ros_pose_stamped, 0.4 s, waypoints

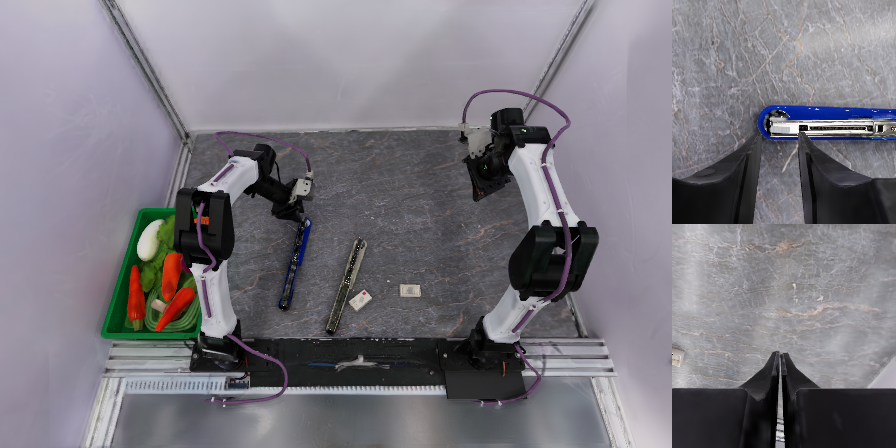R 361 -312 179, 31 12 -94, 35 -94 0, 0. L 377 145 66, -11 -71 -70, -99 15 0, 26. Camera -162 16 963, 49 3 -87, 0 -100 -3
right_pose: {position: {x: 0.3614, y: -0.3119, z: 0.1791}, orientation: {x: -0.969, y: -0.177, z: -0.167, w: 0.032}}
right_gripper: {position: 0.0000}
left_pose: {position: {x: 0.3770, y: 0.1453, z: 0.0660}, orientation: {x: 0.602, y: -0.698, z: 0.253, w: 0.295}}
left_gripper: {position: 0.0262}

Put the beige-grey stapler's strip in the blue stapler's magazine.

right_pose: {position: {x: 0.3614, y: -0.3120, z: 0.1790}, orientation: {x: -0.970, y: -0.176, z: -0.167, w: 0.032}}
left_pose: {position: {x: 0.3753, y: 0.1443, z: 0.0653}, orientation: {x: 0.599, y: -0.700, z: 0.253, w: 0.296}}
left_gripper: {position: 0.0258}
